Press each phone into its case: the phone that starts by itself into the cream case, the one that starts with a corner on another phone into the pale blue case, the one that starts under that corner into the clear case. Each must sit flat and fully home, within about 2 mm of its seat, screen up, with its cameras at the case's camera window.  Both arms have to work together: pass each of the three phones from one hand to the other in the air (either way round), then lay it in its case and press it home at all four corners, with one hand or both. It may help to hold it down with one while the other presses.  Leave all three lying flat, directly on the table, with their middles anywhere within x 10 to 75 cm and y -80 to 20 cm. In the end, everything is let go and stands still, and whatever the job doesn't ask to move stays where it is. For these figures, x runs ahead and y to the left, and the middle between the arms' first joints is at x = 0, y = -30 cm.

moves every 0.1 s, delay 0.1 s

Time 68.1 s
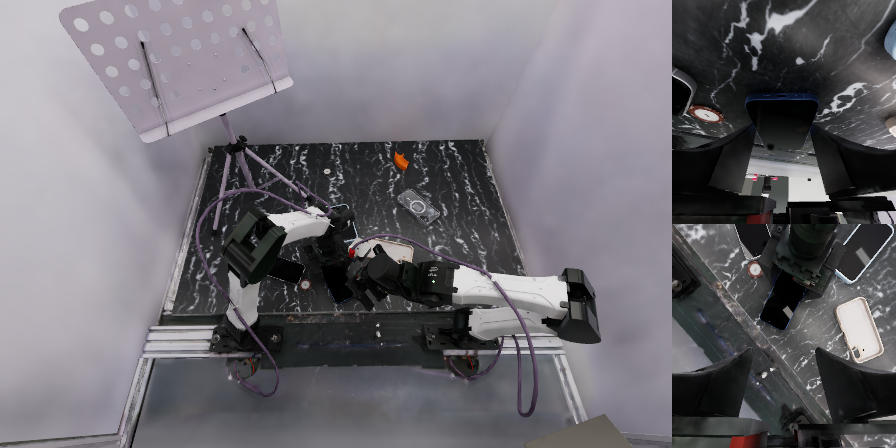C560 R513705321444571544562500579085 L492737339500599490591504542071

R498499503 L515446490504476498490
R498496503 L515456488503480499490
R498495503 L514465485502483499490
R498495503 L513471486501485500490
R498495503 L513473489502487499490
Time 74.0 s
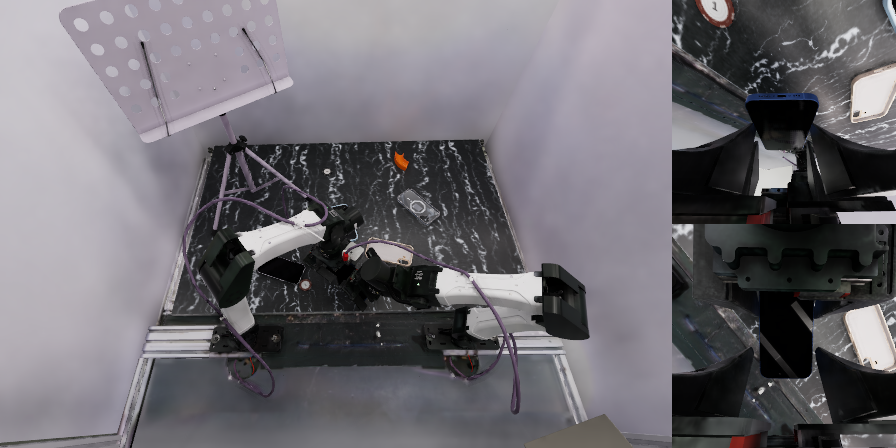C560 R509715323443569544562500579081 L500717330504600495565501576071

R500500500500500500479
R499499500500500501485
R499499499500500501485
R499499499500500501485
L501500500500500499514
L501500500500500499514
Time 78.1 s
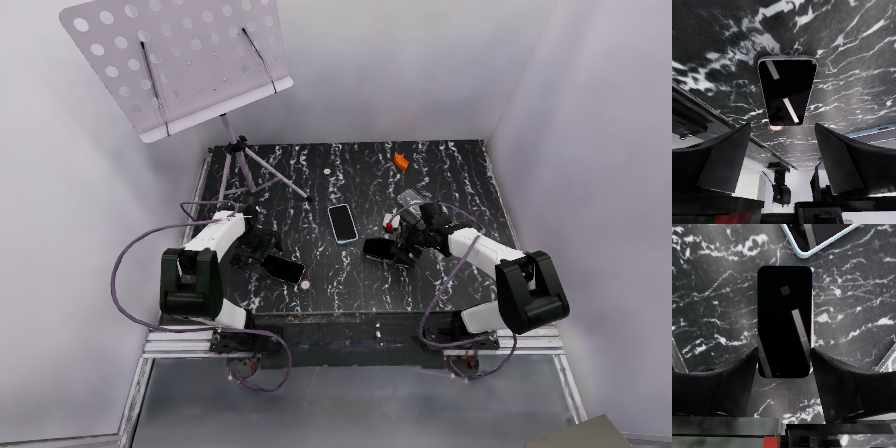C560 R542728355436573523529496596072 L446726345507600497536500593084

R496498495495496504490 L494508502
R495497494496496504490 L495505502
R494497494495496504490 L495503502
R494497494495496504490 L495503501
R494497494495496504490 L495503501
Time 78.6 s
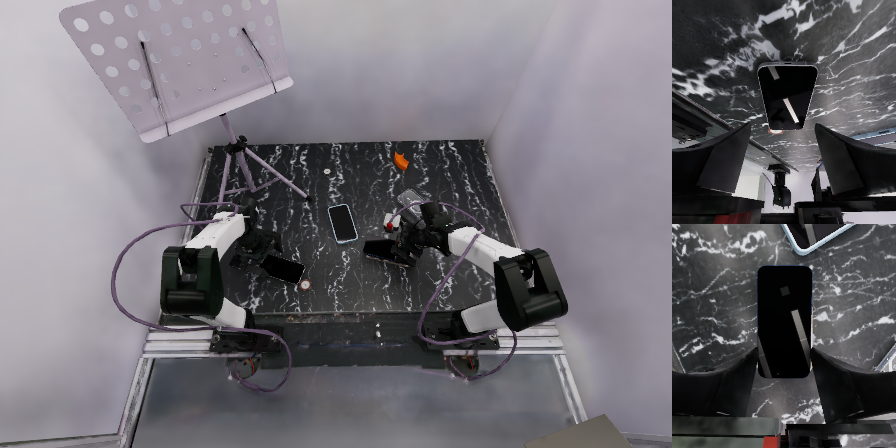C560 R542728355436573522529496596072 L445728345507600497536500593084

R494497494496496504490 L495503500
R496499494497497503490 L496502500
R497500495498498502490 L498501500
R499500497
hold
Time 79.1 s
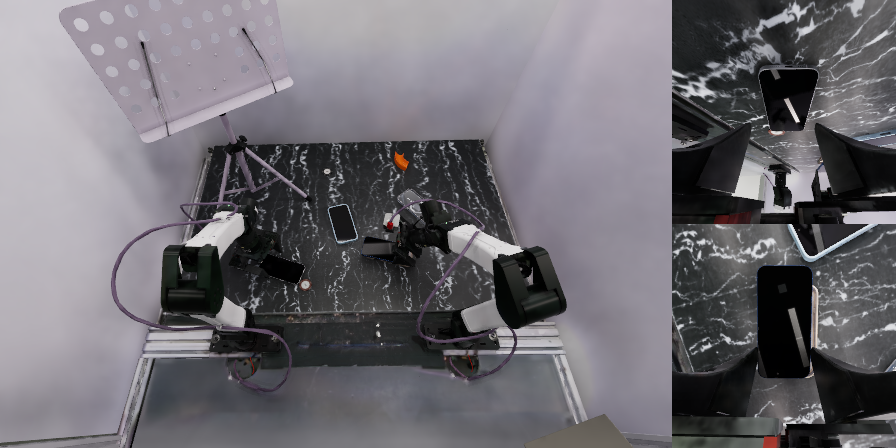C560 R541728354433572517526501597072 L445729345507600497536501593084

hold
hold
hold
R504502503
R507504505500500501490
R510506507
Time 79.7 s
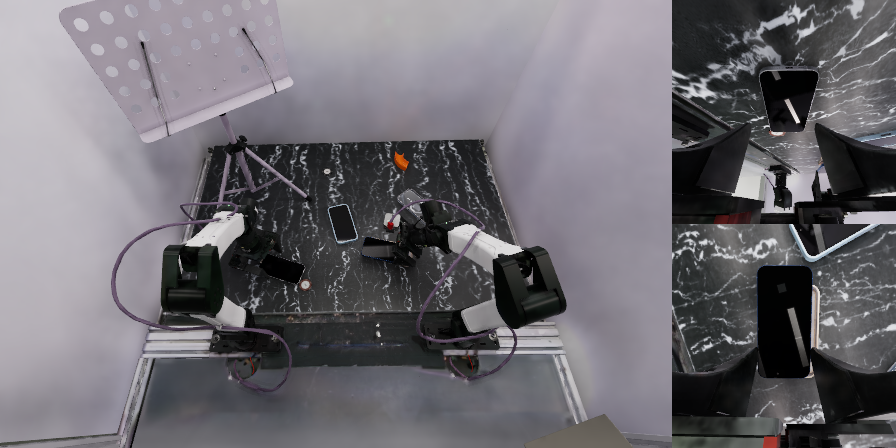C560 R541728354432571517526501597072 L445729345506600496536501593084

R509507507
R505504505
R502503504501498502490
R502504504502498502490
R501503503
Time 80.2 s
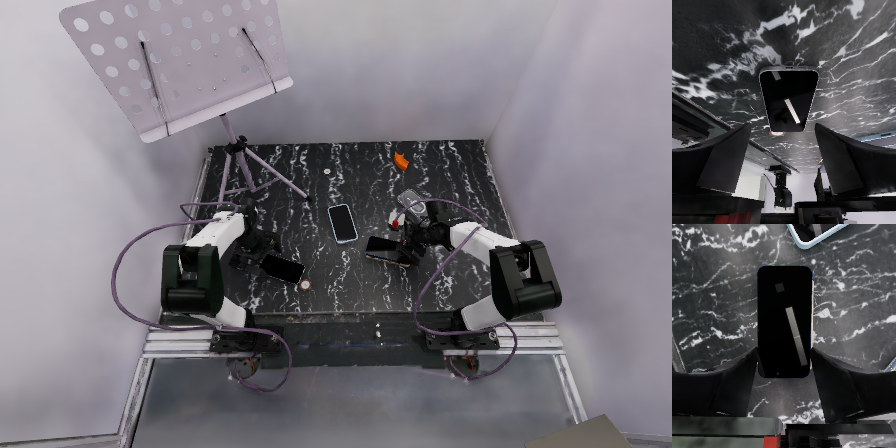C560 R545730356432571517526502596072 L445729345506600496536501593084

R501504503
R500505503
R500506502
R500507501
R499506500
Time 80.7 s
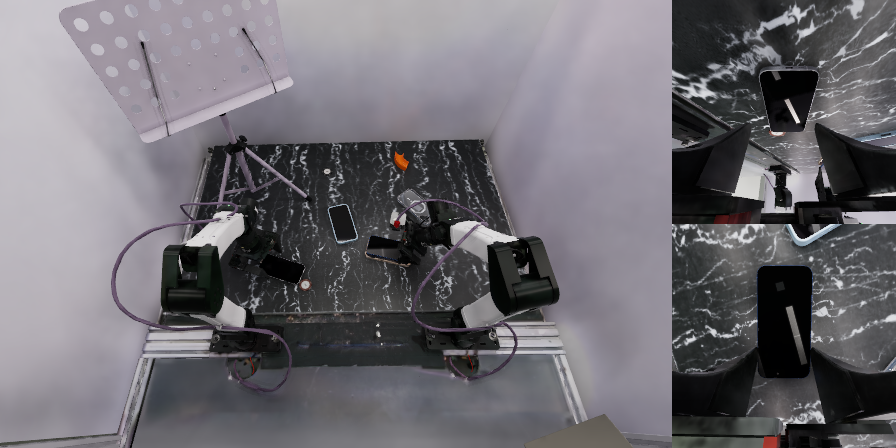C560 R545732357431571517526502597072 L445729345506600496536501593084

R499506499
R500506498
R500506497
R500506496
R500506496
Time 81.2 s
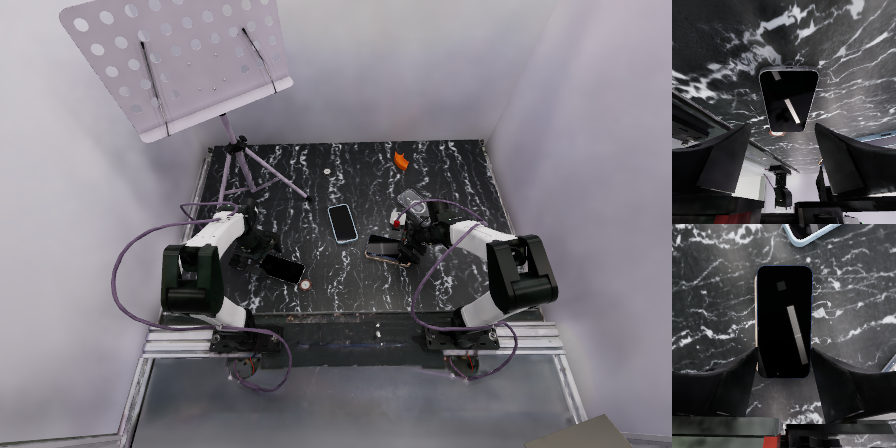C560 R545732358431570518525500597072 L445729345506600496536501593084

R500506495
R500506495
R500504495
R500502498
hold
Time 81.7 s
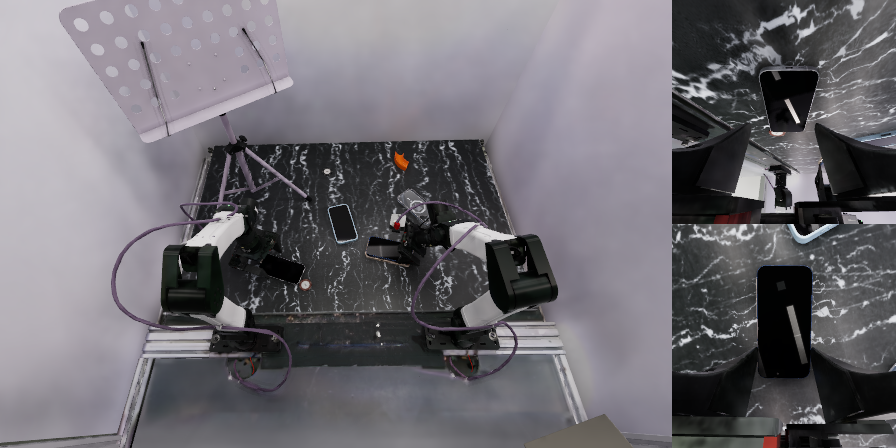C560 R545733357431570517525501597072 L445729345506600496536501593084

hold
hold
hold
R500500499499500500515 L499507504499499499500
R500500499499500500515 L499515508499500497500
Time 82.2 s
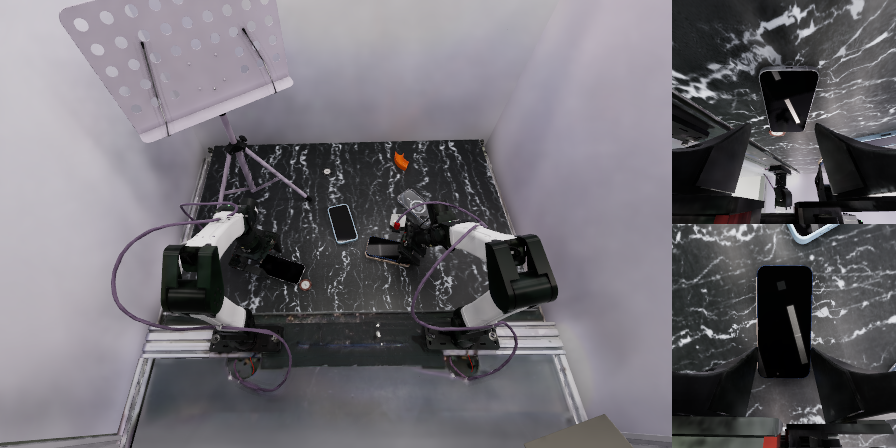C560 R545733357431570517525501597072 L445729345506600496536501593084

R501493499500500500513 L499519508
R502486499 L500519506
R489482503 L501514503
R475477508 L502512501
R470478512 L502509500
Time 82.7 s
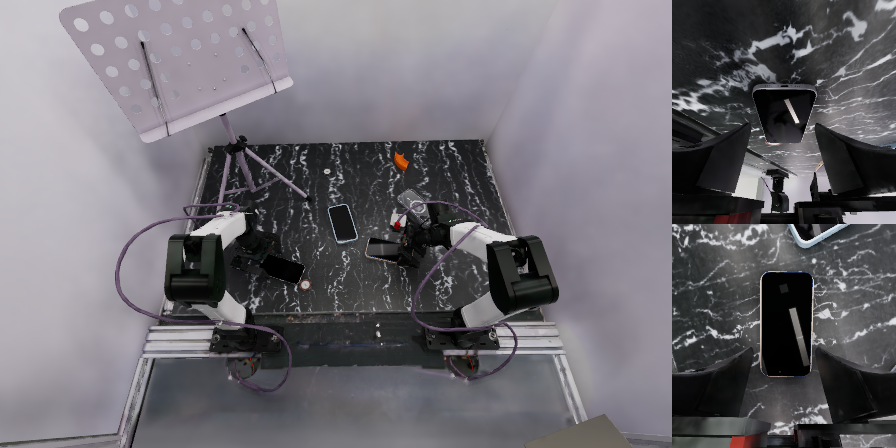C560 R544731357429569516524502597085 L444735347506600495535502594084

R464486511501503498460 L502509499
R464496513500506497460 L502508498
R468502514500507496469 L501507498
R477509516501507496495 L501507498
R489513517502508496500 L501506498
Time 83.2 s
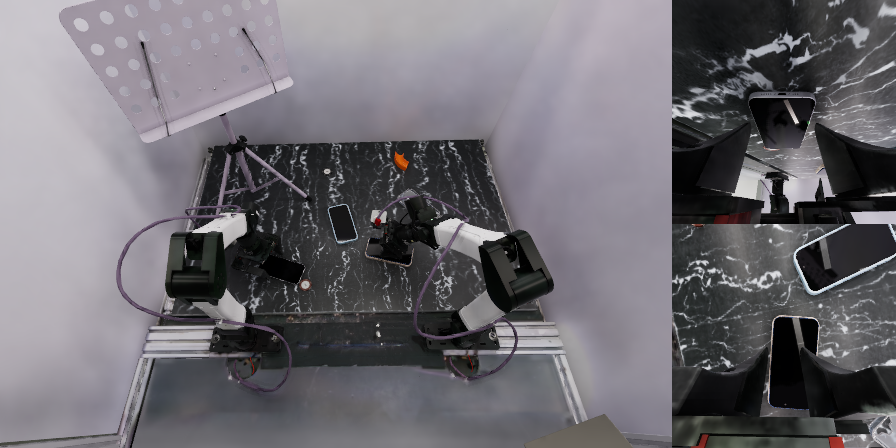C560 R529728357427568512519503598044 L444738347507600496535501594084

R496516516503508496500 L502506497
R499518513503506496500 L502505497
R500521508502505496500 L502504497
R502523505501505496500 L502503497
R502521504501504496500 L502502496
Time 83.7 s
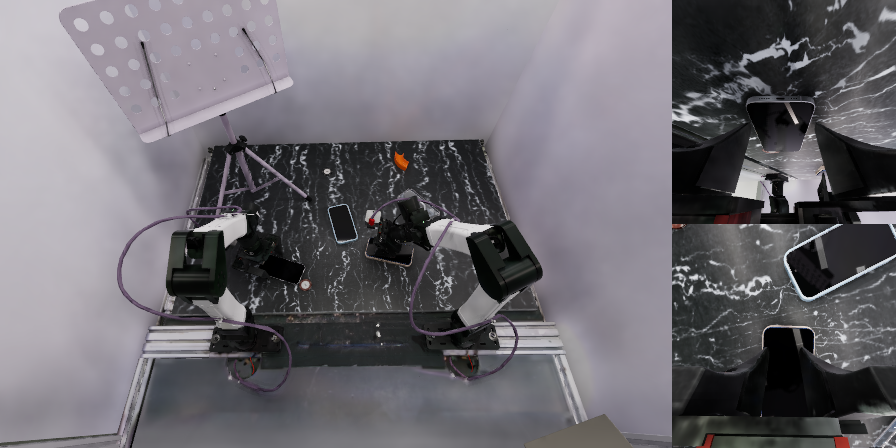C560 R526733361428567516522501597043 L444739348507600496535501594084

R503520502500504496500 L502502496
R505518499499504495500 L501502496
R506517497498504494500 L501501498
R508517495497504493500
R508517494496505493500
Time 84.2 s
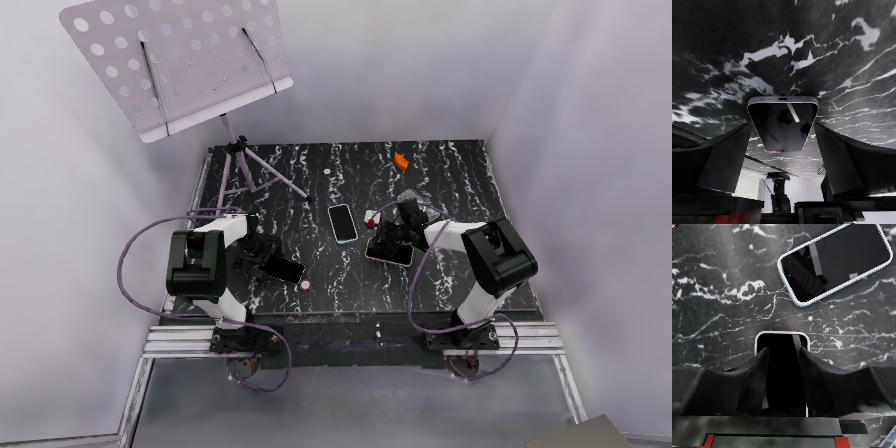C560 R525735363426564518522498597043 L444739347508600496536501593084

R508517494496504493500
R508517494496504493500
R509501494496504493500
R509485493496504493500
R509484493496504493500
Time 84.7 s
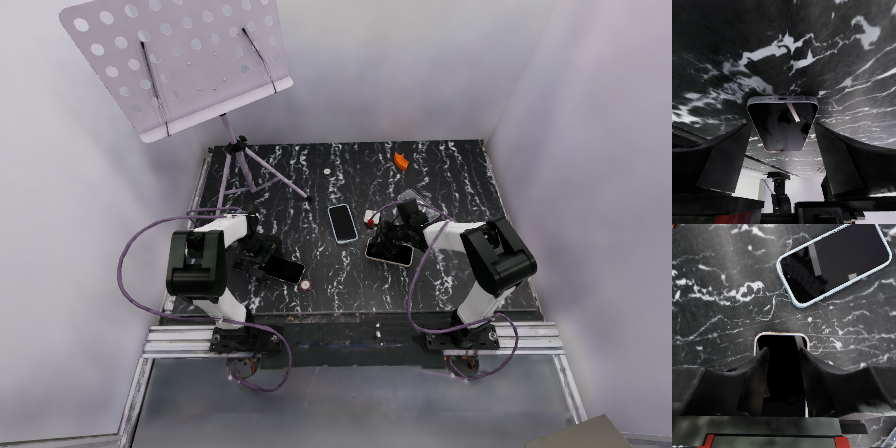C560 R525735363426565519523498597043 L444739347508600496536501593084

R508474496497503495500
R504464501500502498500
R515465501
R526467501504501501500
R532473501505501502500
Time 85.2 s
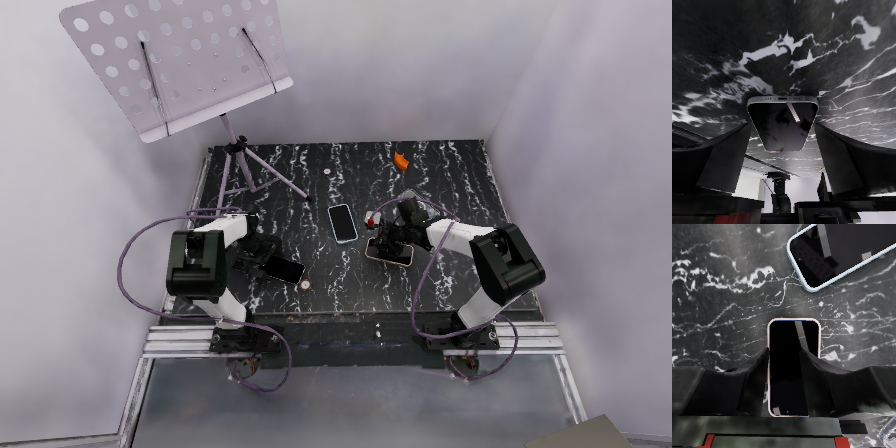C560 R528733358432572515525504597043 L444739347508600496536501593084

R538483497505499502500
R539491490504497503500
R538493487504495504500
R527496492505495505500
R515498496506494505500
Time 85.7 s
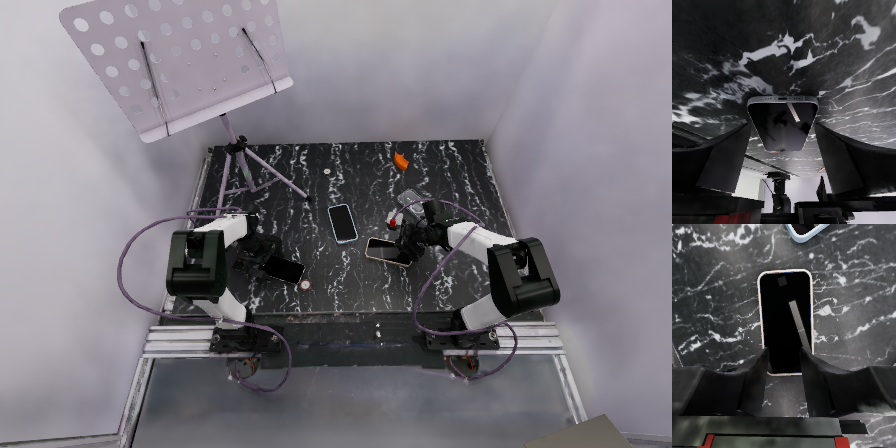C560 R546732356435574518531504595043 L444739347508600496536501593084

R503502499506494505500
R498504503506495505500
R496507507506496505500
R496509509506497504500
R498512507506497503500
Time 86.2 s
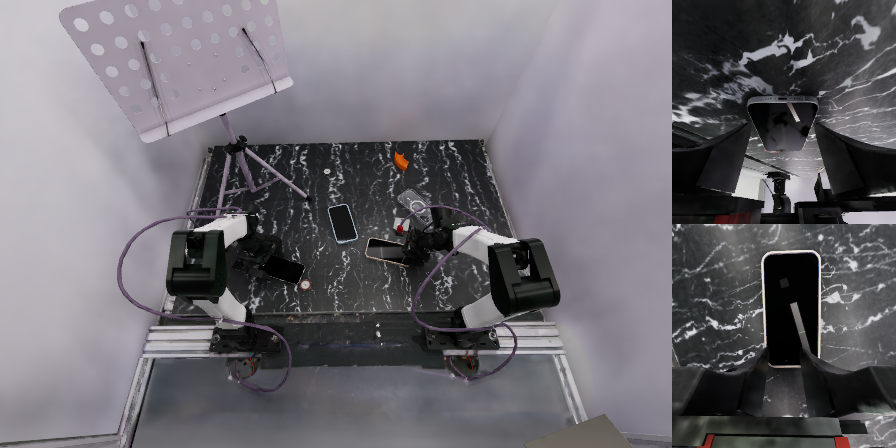C560 R548735354432571517527503596043 L444739347508600496536501593084

R502515502503499500500
R505515499
R508515497499501496500
R511500496498501494500
R512485496498502494500
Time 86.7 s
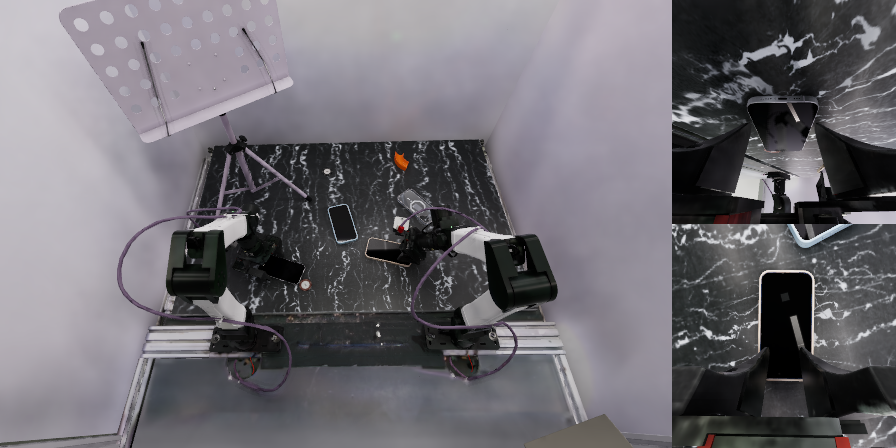C560 R545735356426565519524500597042 L444739347508600496536501593084

R512485496498502493500
R511475498499501494500
R506466503502500497500
R504467507504500499500
R498464510506500500500
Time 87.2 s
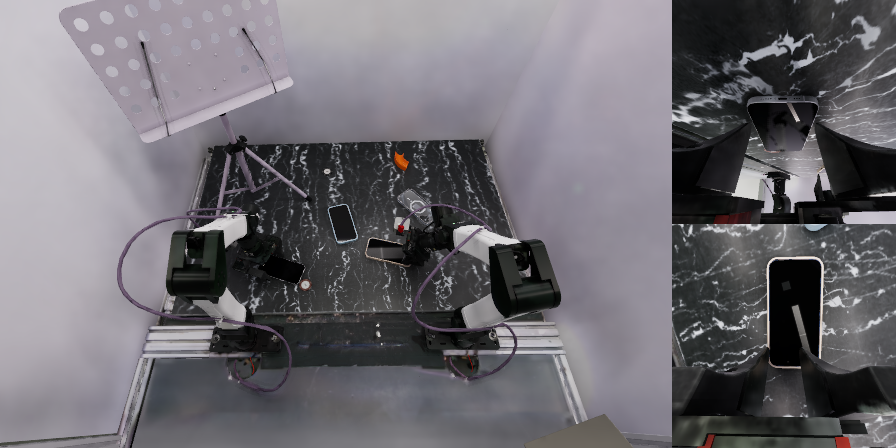C560 R548733353431570515526505596042 L444739347508600496536501593084

R494467511506500500500
R491466512506500500500
R492469513506500501500
R491472513506500501540
R492476513505501502540
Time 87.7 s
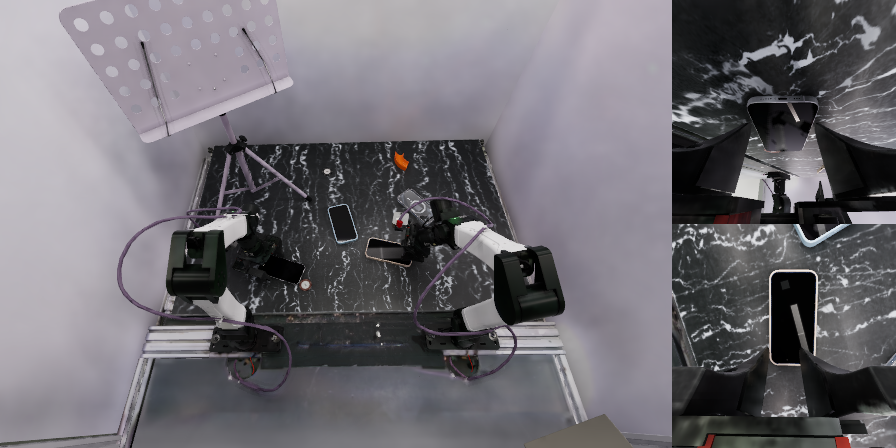C560 R546727354431571515526504597048 L444739347508600496536501593084

R490476514506501502531
R489477515506501502505
R489477516506501502500
R489476518506501502500
R491477517506501502500
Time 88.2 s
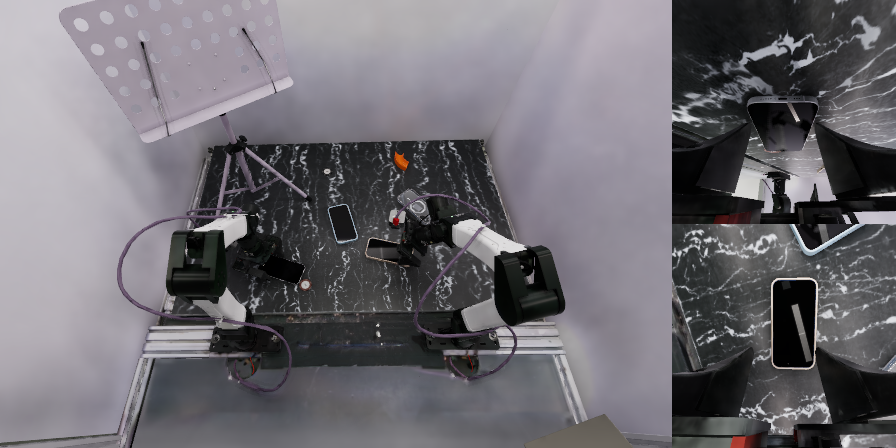C560 R544725354432572514525505597085 L444739347508600496536501593084

R493480516506501502500
R495483513506501502500
R496484513506500502500
R496484513506500502500
R496484513506500502500
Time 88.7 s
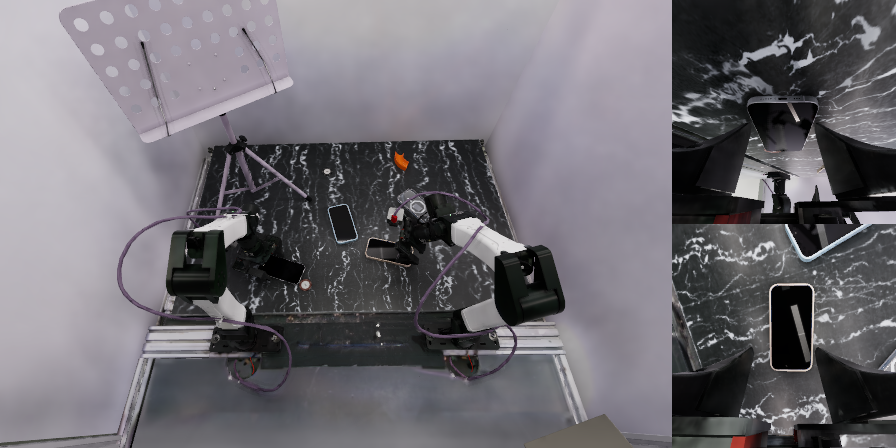C560 R543724355432571515526505596085 L444739347508600496536501593084

R496485511505500502500
R497488508504500501500
R498492504
R499495502
R500497501
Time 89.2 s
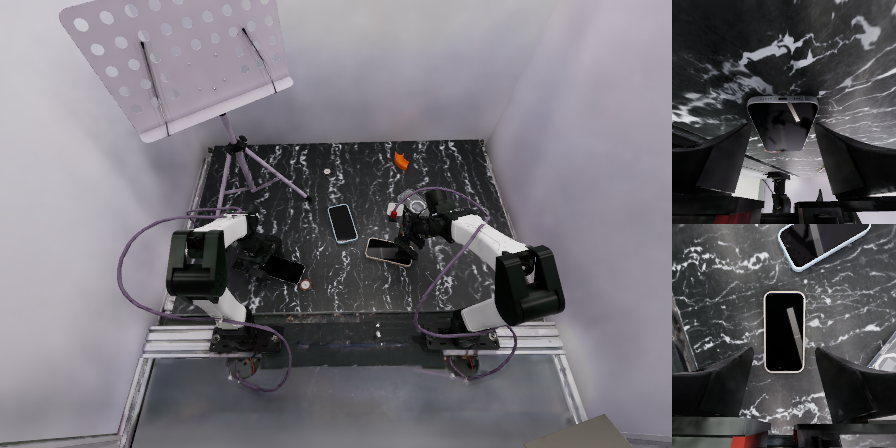C560 R542721358431570518526501597085 L444739347508600496536501593084

R500497501
R500497501
hold
hold
hold
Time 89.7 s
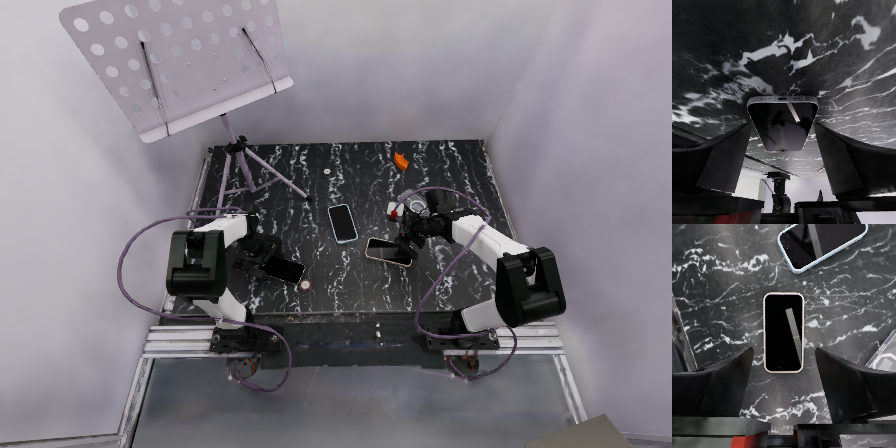C560 R542720358431570518526500597085 L444739347508600496536501593084

hold
hold
R494490497 L500500500500500500470
R487480494 L500500500499500500470
R476475489500502500500 L500500500500500500479
R469476484498503500500 L500500500500500500484
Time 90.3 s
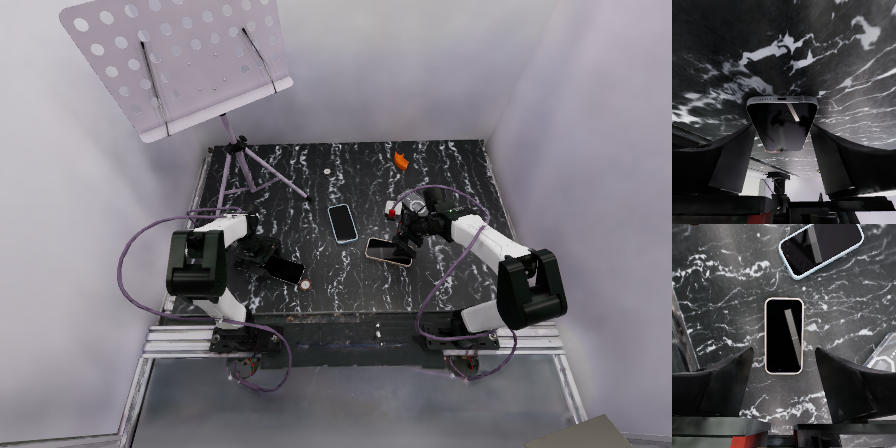C560 R539716358430569519525498597085 L444739347508600496536501593071

R466482481496505499500 L500500500500500500484
R478491488496505498500 L500500500499500500484
R478494492496507498500 L502492500
R475494493497507498500 L504484500
R465491491498507499500 L506476502500500501490
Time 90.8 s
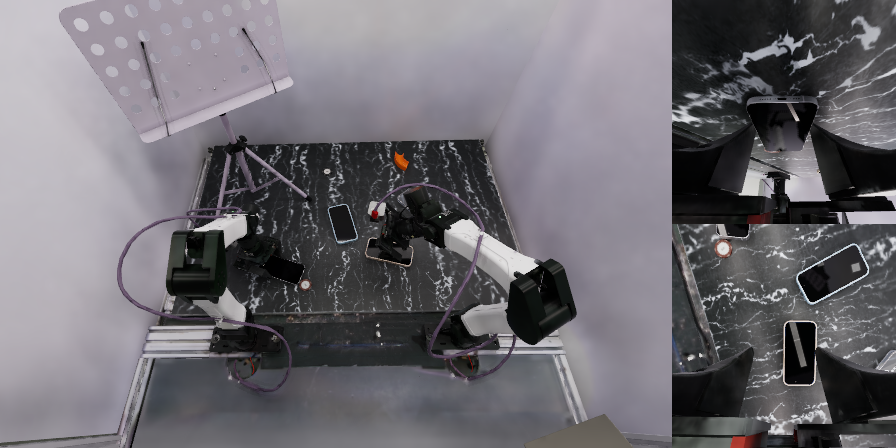C560 R527709352430569518525500597085 L444739347508600496536501593071

R472492495500505500500 L506476504
R472495499500507500500 L516469507503500500490
R470499500500508499500 L526464507504500500490
R460499498500507499500 L535458507504500500490
R460502499499506499500 L541459508504499500490
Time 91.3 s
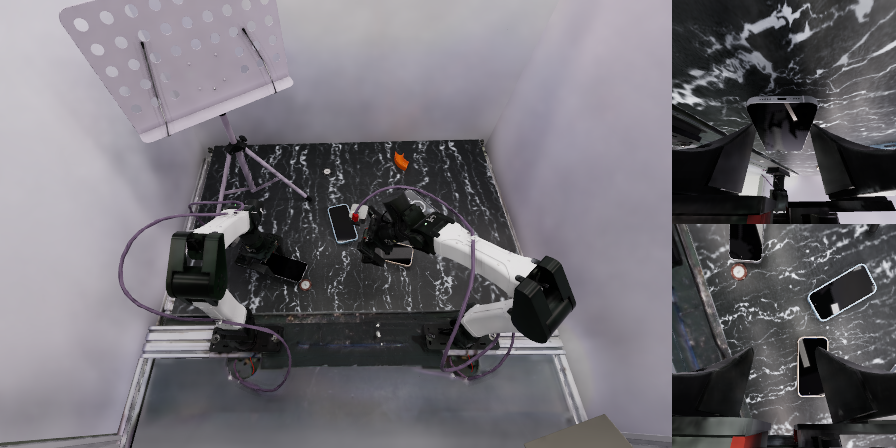C560 R516705347431570520528500596085 L446734346507600493536504593071

R468504505499507499500 L543463507503498500490
R474506509500508499500 L545467505502497500490
R483506509501506499500 L532475504502497500490
R486506508501505500500 L533480504501496500490
R490506509501504500500 L533484504500496500490
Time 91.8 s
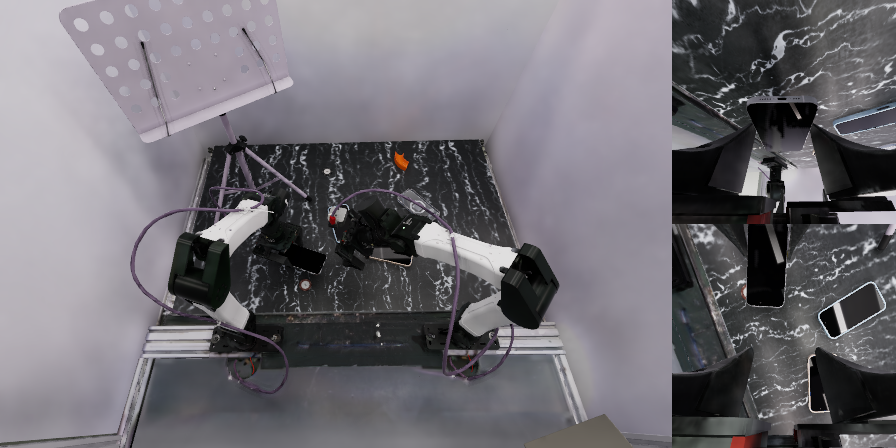C560 R502705345433571521531501595085 L463723349506600497538501592071

R489506509501503500500 L537484505500497500490
R489506508 L536484505
R492505507 L530485505502498499490
R495505507 L525487504502497499490
R496504506 L523488504
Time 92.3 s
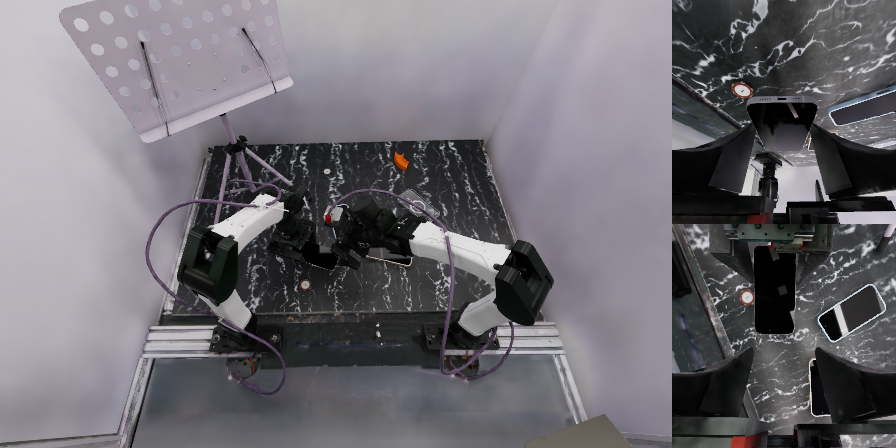C560 R500706346433571522533501595085 L474720350505600496537502593071

R496504506 L521489504
R497505506 L518489504
R497504505 L515490503
R498503503 L514490503
L515490503
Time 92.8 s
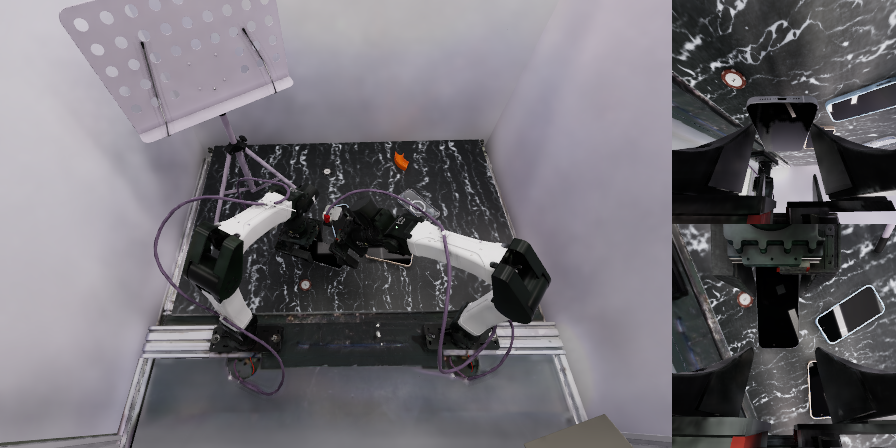C560 R499707347433571523533501594085 L478719351505600496535502594071

L516489504
L516489503
L513490503
L510490502
L508491502
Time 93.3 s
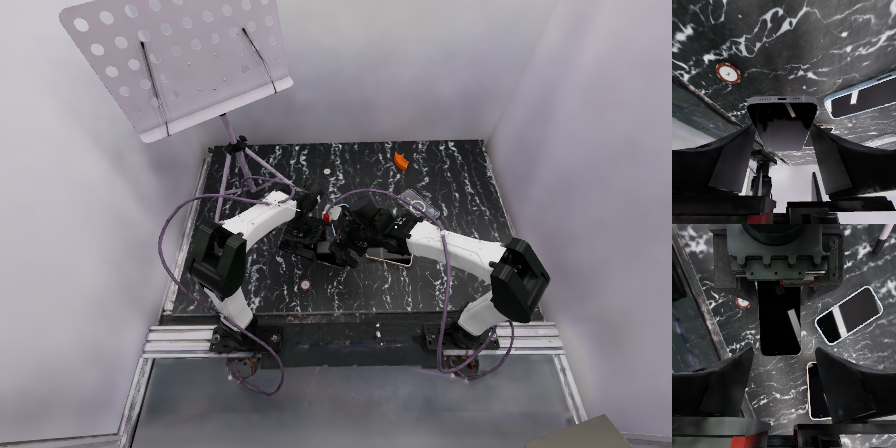C560 R499707348433571524534500594085 L481719351504600496534502594071

L508491502
L508490502
L508490502
L507491502
L505494501
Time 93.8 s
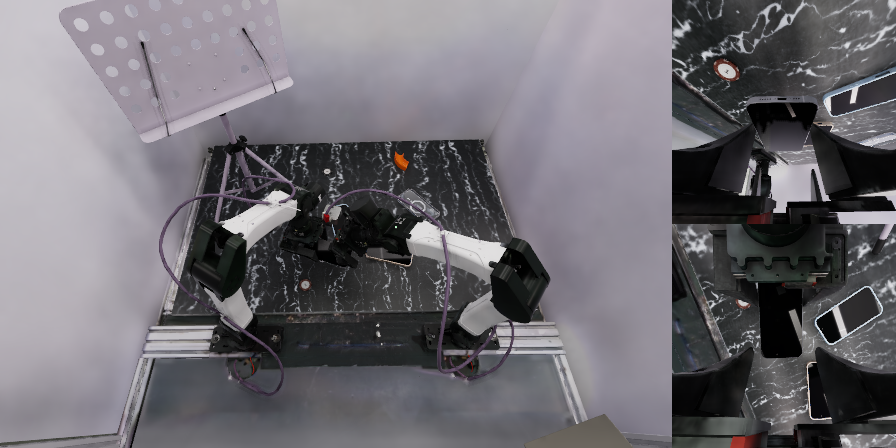C560 R499707348433571524534500594085 L482718351505600497535501594071

L502497500
L501498500
L500498500
L500498500
L501498500
L501498500
L501498500
hold
L501498500
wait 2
R497505500
R494510500500499501500
R491514501500498501500
R490514502500498502500
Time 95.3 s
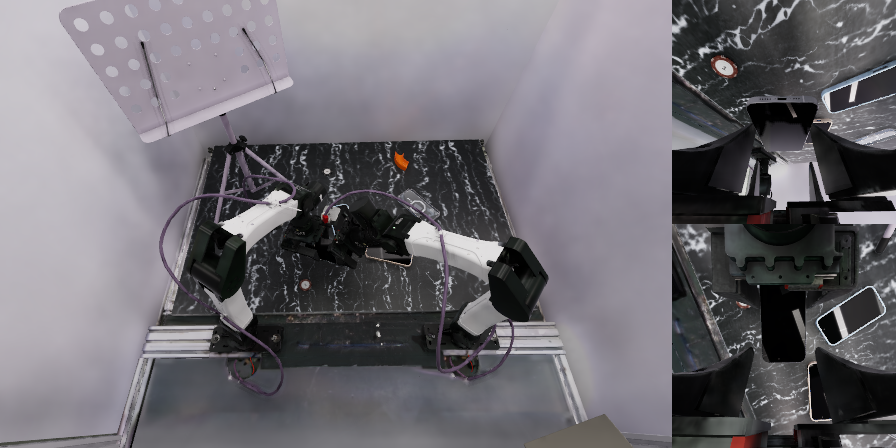C560 R498708348433571523533500594085 L483717351506600498535500594071

R492513501
R495513499
R497512497
R499512497
R500513496
